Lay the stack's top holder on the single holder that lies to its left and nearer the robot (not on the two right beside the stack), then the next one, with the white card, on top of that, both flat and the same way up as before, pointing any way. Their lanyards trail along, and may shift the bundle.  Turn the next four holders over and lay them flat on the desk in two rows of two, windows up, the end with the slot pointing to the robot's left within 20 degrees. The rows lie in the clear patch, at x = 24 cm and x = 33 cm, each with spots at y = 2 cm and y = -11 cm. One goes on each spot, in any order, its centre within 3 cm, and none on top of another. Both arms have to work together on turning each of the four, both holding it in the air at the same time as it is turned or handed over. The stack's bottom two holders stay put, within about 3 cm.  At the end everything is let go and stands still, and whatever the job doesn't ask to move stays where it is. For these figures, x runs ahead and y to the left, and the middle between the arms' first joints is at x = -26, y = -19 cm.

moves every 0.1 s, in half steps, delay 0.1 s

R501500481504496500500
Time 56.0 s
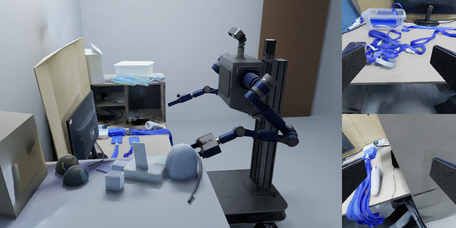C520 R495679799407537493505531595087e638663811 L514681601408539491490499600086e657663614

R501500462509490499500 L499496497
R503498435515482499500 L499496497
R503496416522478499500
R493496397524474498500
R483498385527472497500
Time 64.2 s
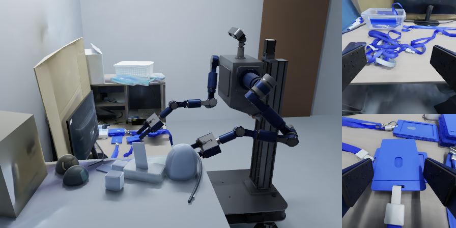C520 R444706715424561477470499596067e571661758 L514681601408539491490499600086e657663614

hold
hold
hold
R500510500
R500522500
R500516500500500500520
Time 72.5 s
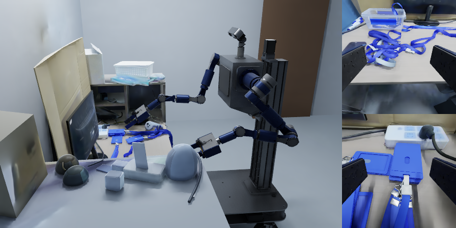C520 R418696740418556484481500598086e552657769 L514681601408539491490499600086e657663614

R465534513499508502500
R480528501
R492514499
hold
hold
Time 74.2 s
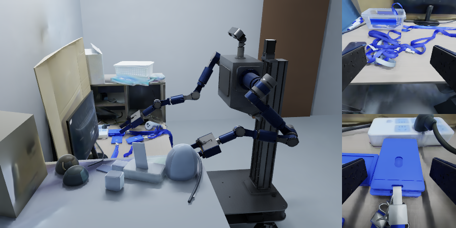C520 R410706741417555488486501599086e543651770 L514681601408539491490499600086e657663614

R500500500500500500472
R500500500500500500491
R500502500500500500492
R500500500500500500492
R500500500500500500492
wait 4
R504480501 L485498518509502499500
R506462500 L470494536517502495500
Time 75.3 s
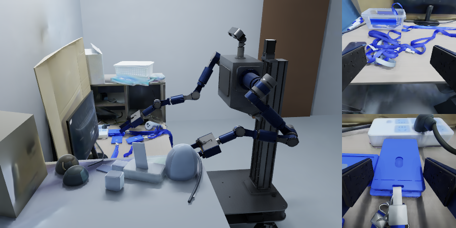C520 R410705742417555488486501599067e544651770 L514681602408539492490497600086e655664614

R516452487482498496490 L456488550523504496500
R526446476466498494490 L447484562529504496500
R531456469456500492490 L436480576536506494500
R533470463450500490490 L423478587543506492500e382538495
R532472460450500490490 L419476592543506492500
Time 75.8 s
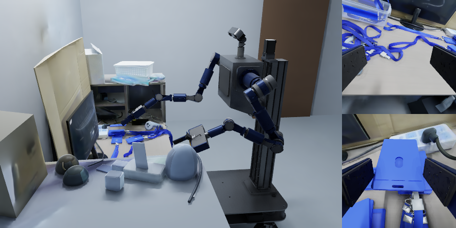C520 R416691735420552470486533593067e549656771 L498678621411545510493466594086e633673613

R531474462448500490490 L419474594543508492500
R531474462448500490490 L420474594543508492500
R532472465450500490490 L421474592543506492500
R532472465448500490490 L421474592543506492500
R531472462448500490490 L420474594545508493500
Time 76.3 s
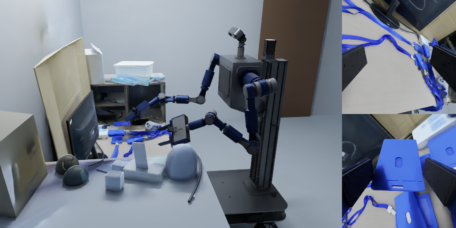C520 R424684726424541449491570570067e554660772 L479673644416544532494434575086e606676618

R531472462448500490490 L419474592545508493500
R533472463448498490490 L421476592543506492500
R533470463448500491490 L421474592544506491500
R531470462448500491490 L421474592544506491500
R531472462450500490490 L424474589541506494500
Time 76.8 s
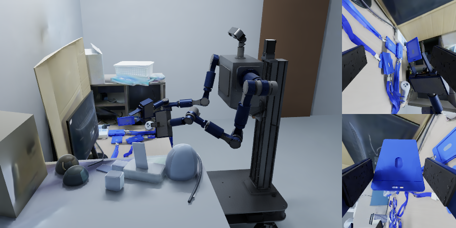C520 R432676716427518434499596528067e561662768 L457668670422533553491410542086e585671626

R530472464450500490490 L429478589538506495500
R526476469457500490490 L440490576525504496500
R522480476464500493490 L455500564511502498500
R518484479472500496490 L471504545
R515486482476500495490 L481504529
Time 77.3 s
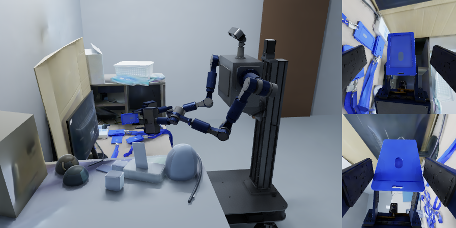C520 R439669708428496431506599488067e566661761 L442666690425522562488403520086e571663633

R507492492488500498490 L491500514
hold
hold
hold
L494500511
L488502521
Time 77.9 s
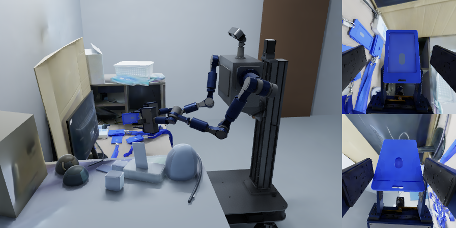C520 R441668706428492431508598480067e567660758 L440667693425522562487403519086e569662635

L484502526
L483502528
L485502524
L489502517
L495502509
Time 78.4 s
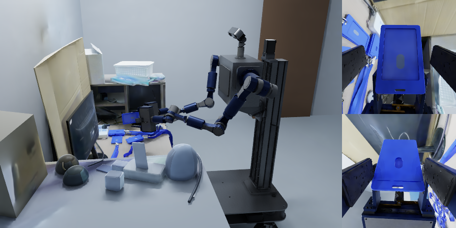C520 R441668706428492431508598480067e567660758 L436667699425522562487403519086e565658638

hold
hold
hold
L498502506
L493502512
L495502509500500500471
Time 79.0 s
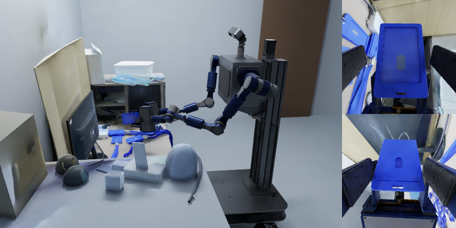C520 R441668706428492431508598480067e567660758 L435668700425522562487403519086e564657638

L499500502500500500471
L500500500500500500490
L500500500500500500491
L500500500500500500491
L500502500500500500491
hold
R500500500500500500520
R500500500500500500520
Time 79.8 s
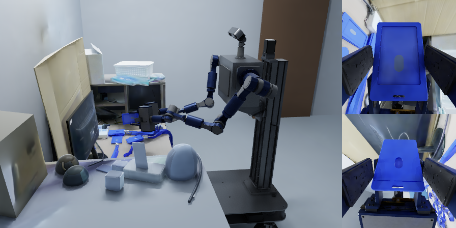C520 R441668706428492431508598480073e567660759 L434668701425522562488403519067e564657639

R500500500500500500507
R500500500
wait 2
R498504516504500500500 L508498484497502501490
R496510533506500500500 L516498469495506502490
R489518541520500503500 L519508465486514510490
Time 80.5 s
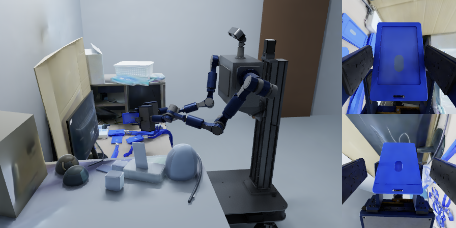C520 R441668708428493431508598482086e567661760 L435667699426522563489403521067e563657636

R483522541532500505500 L523518466477522515490
R478524537541500509500 L523524472474528518490
R475526533548500509500 L522528476472532519490
R476526532548502507500 L520530475470532519490
R474526529548502509500 L519528477469532521490
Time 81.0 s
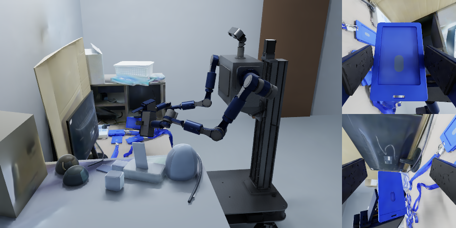C520 R436676718428513432502599517086e563664768 L442673692439527574512411543067e559657616

R474526529550500510500 L520528480469532521490
R474526531550500508500 L520528480469532521490
R474526531548502507500 L520526480469532521490
R474524529548502509500 L520526480469532521490
R474524529548500509500 L520528482469532521490
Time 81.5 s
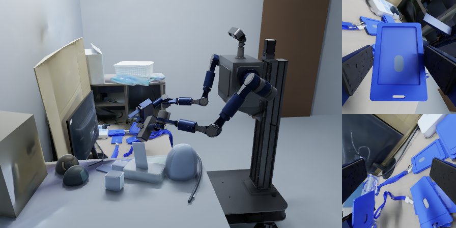C520 R429683726425537445496580560086e558663773 L448682687457541581545433558067e551648607

R474524531548500509500 L520528482469532521490
R474522531550502510500 L520528480469532521490
R474522529550502508500 L518528479469532521490
R474522529548500507500 L518528479469532521490
R474524529548500509500 L520528480469532521490
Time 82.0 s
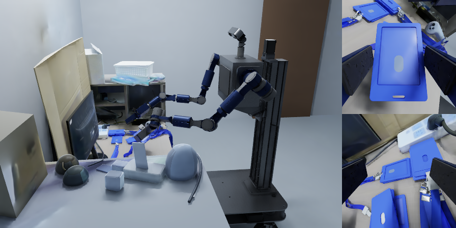C520 R422690735421552467491543590086e554660772 L454690681473557577575462555067e545640605

R473526528548502509500 L520530480469532521490
R473526526546500508500 L520530480469532521490
R472534519536500507500 L520532482470530519490
R469546514526500503500 L518536481470530519490
R475540504513500500500 L513544488480520514490
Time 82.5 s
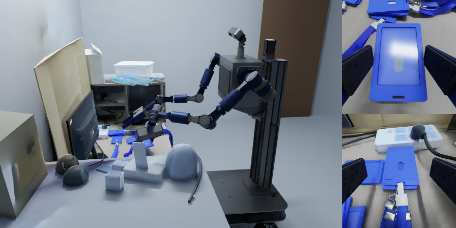C520 R414699742417555489490504599086e549655768 L460699676482574564593493535067e542636605

R481528499 L507550492489510507490
R492514499 L504542495495506502490
L500528500
L499512502
hold
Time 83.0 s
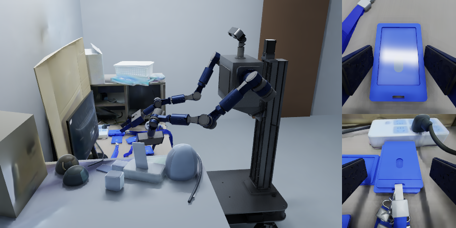C520 R411704741417555491489501599086e545651768 L461709674483579559596501527067e542636608

hold
hold
L500504500
L500508500
L500508500
L500506500
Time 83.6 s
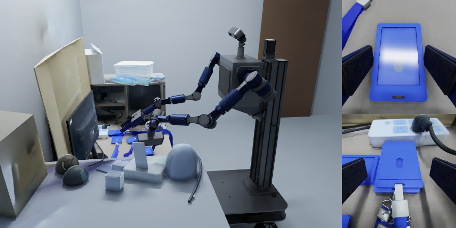C520 R411704741417555491489501599086e545651768 L461710674483579559596501527067e542636608

L500508500
L500506500
L499506502
L500508500
hold
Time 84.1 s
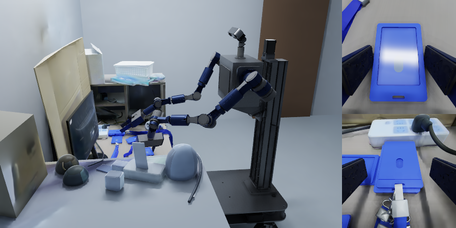C520 R411704741417555491489501599086e545651768 L461712674482579559596501528067e542636609

hold
hold
L501498498
hold
hold
hold
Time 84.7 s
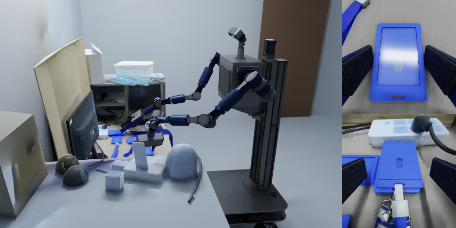C520 R411704741417555491489501599086e545651768 L461711674482578560596501528067e542636609

hold
R496506499 L501500498500500500514
R492512499 L500498500500500500510
R492514499
R494514500
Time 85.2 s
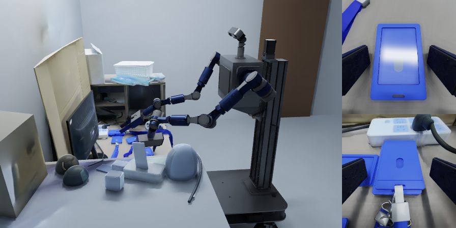C520 R410705741417555491490501599086e543650768 L461711674482578560596501528077e542636609

R497506501
hold
hold
hold
hold
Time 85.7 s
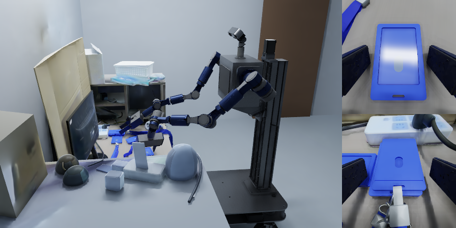C520 R410707741417555491490501599086e542649769 L461711674482578560596501528077e542636609

R500500500502500501472
R500500500500500500472
R501500498500500500491
R498500499502500501492
R500500500500500500492
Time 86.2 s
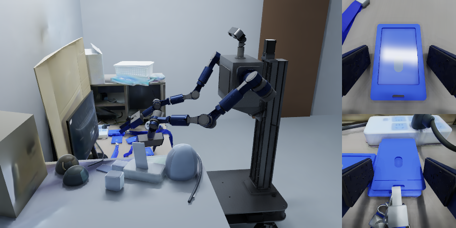C520 R409707742417555491490500599067e542649769 L461711674482578560596501528077e542636609

R500500500499500502492
hold
hold
hold
hold
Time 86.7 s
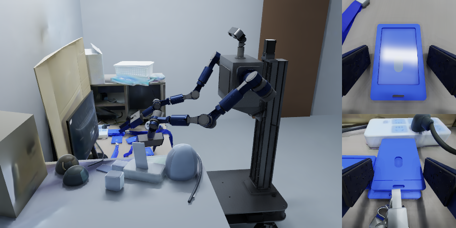C520 R409706742416554491490500599067e542650769 L461711674482578560596501528077e542636609

R504482500 L500482500
R507462498498500499490 L500464500501498498500
R516450487482500498490 L494448504511488493509
R524444475466500494490 L488438508521480489509
R531456469456498492490 L485446512527474484500
R532468465450498492490 L484456513531470479500
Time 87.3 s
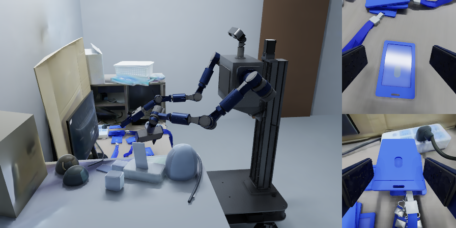C520 R414693737418553478490523597067e548654770 L459698676480571567591488540085e543638606

R533474463448498490490 L484462515534470478500
R531472462450498490490 L484464515533468480500
R530470464450500492490 L484466515531468479500
R533472463448500491490 L484470515531470479500
R533472463448500491490 L481466516533468480500
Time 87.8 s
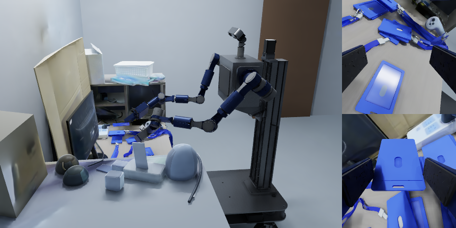C520 R422686727423545455492563577067e553659773 L454689679471555578572459556085e547642605

R532472465450500492490 L484466515534468478500
R532472465450498492490 L484468513534468478500
R531470462448498491490 L484468515533468480500
R530470464448500490490 L484468515531468479500
R533470463448500490490 L484470515531468479500
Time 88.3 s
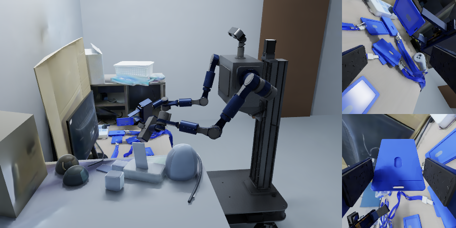C520 R430678718426524437498593538067e559663771 L449679684455536582542428555085e555652608

R530470464448498491490 L484468513532468482500
R530470466450498492490 L484468513533468480500
R526476471459500491490 L482470515531470479500
R522480476464500493490 L481468516531470479500
R518484481470500495490 L482470521531468479500
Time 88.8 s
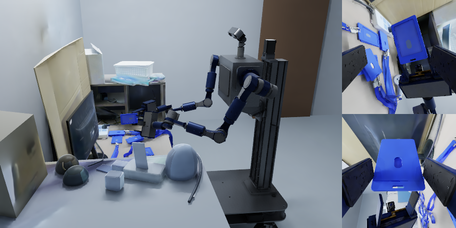C520 R438670709428500431505600494067e565662764 L444670688437523574510408538085e563660618

R514486484476500495490 L478472526530470481500
R508492490488500498490 L473486539521480489500
L471496549511488493500
L477500539505496498500
L484500526
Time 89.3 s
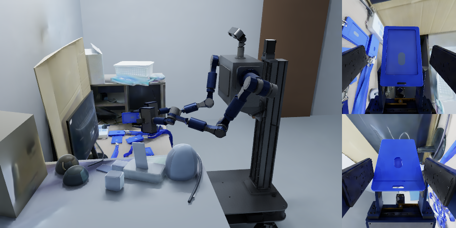C520 R441668706428492431508598480067e567661761 L438666697426518564492402519085e567660636

L491502512
hold
hold
hold
L495502509
L491504520
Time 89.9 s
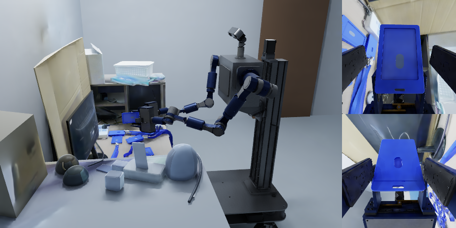C520 R441668706428492431508598480067e567661761 L436667699425518564492402519085e565658637

L493502514500500500472
L497500503500500500472
L500500500500500500491
L500500500500500500491
L500500500500500500491
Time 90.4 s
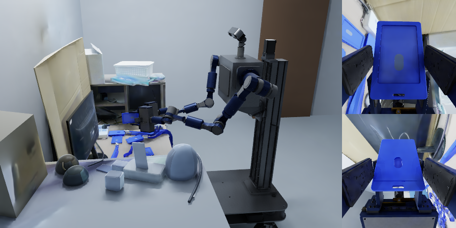C520 R441668706428492431508598480067e567661761 L434667702425518564493402519067e563657638

hold
R500500500500500500520
R500500500500500500520
R500500500500500500507
hold
hold
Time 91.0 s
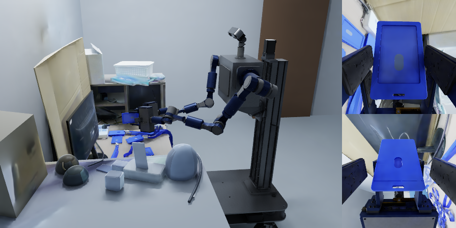C520 R441668706428492431508598480086e567661761 L434667702425518564493402519067e564657637

hold
R498506518504500500500 L510498484497502501490
R496510535506500500500 L518496468495504502490
R489518541520500503500 L528508465486512508490
R483524541532500505500 L537518469478522513490
R477526539541502509500 L542526473472528517490
R475526533548502509500 L542530477469532521490
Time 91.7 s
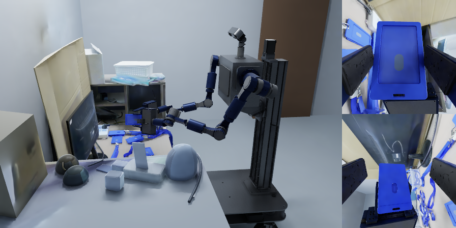C520 R438673714428503431506600498086e565664767 L442669695432521571504405532067e564660625

R476526530548500507500 L542532479467532520490
R474526531550500510500 L542532479468532518490
R474526531550502510500 L542530479467532520490
R474526531548502507500 L541528481469532521490
R474526531550502510500 L543532482468532518490
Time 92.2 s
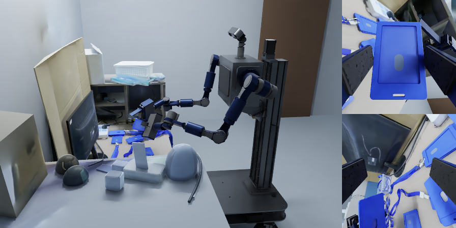C520 R432680723426528439498590544086e561665774 L454677690451533581535423553067e560658608

R474526531550502510500 L541530481467532520490
R474526529548500507500 L542530479467534520490
R474524531548500507500 L542530479469532521490
R474524531548502509500 L542530479469532521490
R474524531548502509500 L542532479467532520490
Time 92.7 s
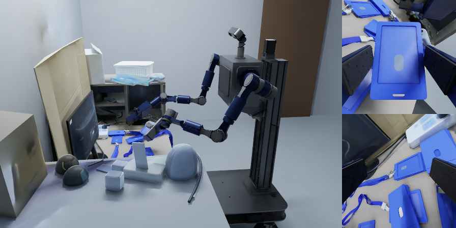C520 R424688732423547458493560580086e555662775 L466686685469551581566450556067e557653599

R474524529548500507500 L539530480467532520490
R473522528550500508500 L541530481467532520490
R473526528548502509500 L542530479467532520490
R473526528546502508500 L542532479467532520490
R471536521536500507500 L537542480469532521490
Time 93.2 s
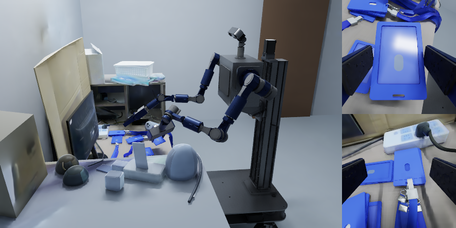C520 R417695740418555483491516598086e550657771 L478694680482570569589481542067e555649594

R470544512526500505500 L537552480472530519490
R476542506515500501500 L524558487483516511490
R483532500 L508564496495504502490
R490514498 L503548499
L502530501
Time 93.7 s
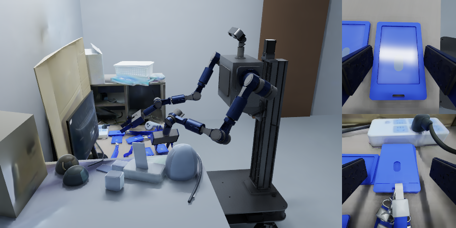C520 R411705741417555491490500599086e545652769 L484708676484579559596498528067e557650593

L502514501
hold
hold
hold
R497506501 L499500502500500500514
R496512500 L499500502500500500510
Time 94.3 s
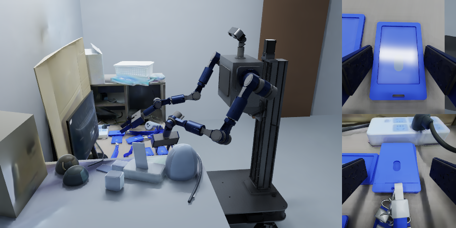C520 R411705741417555491490500599086e544651769 L484711676485579559596498528075e557651593

R496514500
R496512500
R498506499
hold
hold
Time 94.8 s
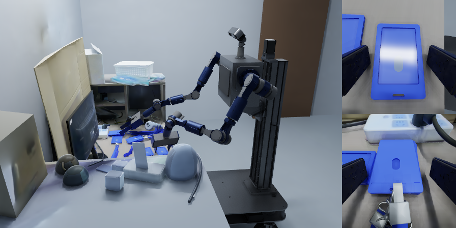C520 R410708741417555492490500599086e542650769 L484711676485579559596498528077e557651594

hold
R499500502500500500472
R500500500500500500472
R501500498500500500491
R500500500500500500492
